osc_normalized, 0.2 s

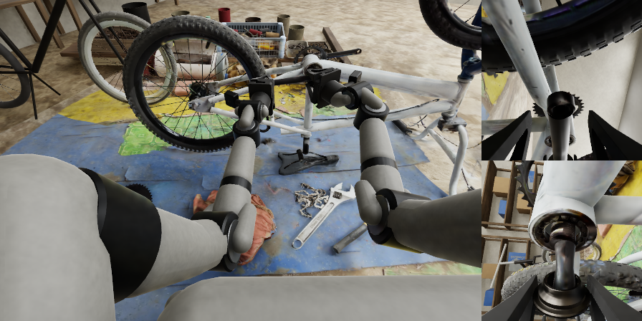R 751 -152 439, 91 40 -6, -1 -13 -99, 43. L 744 -22 424, 96 -28 3, 0 12 99, 49. Base. Camera 63 58 786, 70 1 -72, 0 -100 -1

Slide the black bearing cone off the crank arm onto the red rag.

[0.011, -0.048, 0.018, -0.007, -0.021, -0.086, 0.19, -0.046, 0.050, 0.048, 0.003, -0.018, 0.005, -0.11, 0.001, 0.000, -0.002]
